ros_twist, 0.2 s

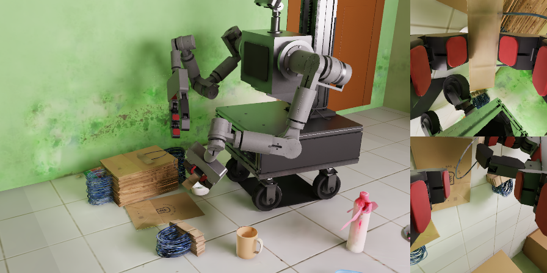R 433 -69 355, 13 57 -81, -12 82 56, 106. L 384 46 169, -10 -77 -63, 53 -58 62, 16. Camera 933 1683 994, -32 -89 -34, -94 34 0

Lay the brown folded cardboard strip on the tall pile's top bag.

right_twist: {linear: {x: 0.000, y: 0.000, z: 0.000}, angular: {x: 0.00, y: 0.00, z: 0.00}}
right_gripper: {position: 0.106}
left_twist: {linear: {x: 0.007, y: -0.080, z: 0.069}, angular: {x: -0.47, y: -0.54, z: -0.26}}
left_gripper: {position: 0.007}
